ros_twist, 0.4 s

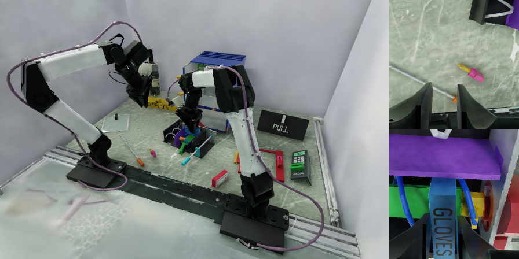R 292 23 74, 5 25 -97, 98 -18 1, 17. L 210 206 214, 49 -10 -86, -7 -99 8, 19. Camera -447 -266 627, 77 29 -58, 35 -94 0

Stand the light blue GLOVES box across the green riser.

right_twist: {linear: {x: 0.003, y: 0.003, z: 0.025}, angular: {x: 0.01, y: -0.02, z: 0.00}}
right_gripper: {position: 0.029}
left_twist: {linear: {x: 0.000, y: 0.000, z: 0.000}, angular: {x: 0.00, y: 0.00, z: 0.00}}
left_gripper: {position: 0.019}
